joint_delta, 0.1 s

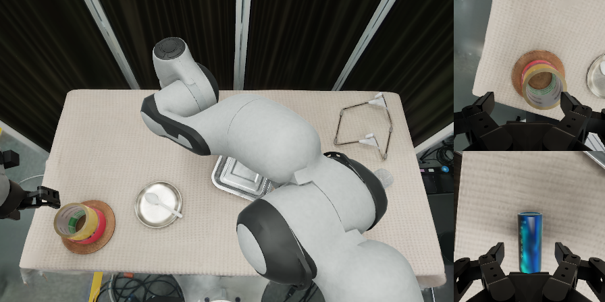R joints 22 54 15 -73 -15 130 67, 648 158 63, 6 4 -100, -95 -31 -7, 67. L joints 24 -24 10 -160 5 136 -36, 300 449 196, 0 0 -100, 35 -94 0, 85. Camera 191 -6 873, 39 3 -92, 6 -100 0

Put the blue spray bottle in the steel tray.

R499529495509494521499501 L500500500500500500500499
